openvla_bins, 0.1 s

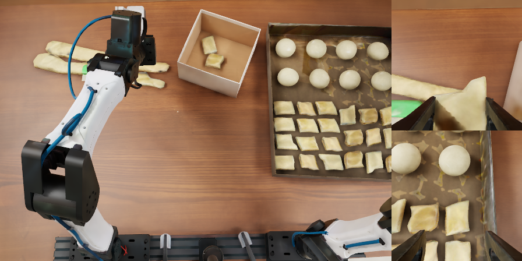R 554 -44 841, 1 -39 92, 100 0 -1, 51. L -143 -223 851, 2 -46 89, 100 1 -2, 39. Camera 919, -1 -29 -96

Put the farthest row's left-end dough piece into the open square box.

128 128 128 128 128 128 142 139 126 128 128 132 142 102
